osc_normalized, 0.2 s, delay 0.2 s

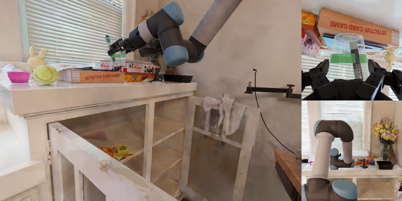R 803 -57 134, 90 -12 -42, 7 99 -14, 74. Camera 384 488 63, 40 -90 -19, -91 -42 6

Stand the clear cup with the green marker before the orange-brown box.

[0.000, 0.005, -0.023, 0.025, -0.008, -0.033, -0.74]
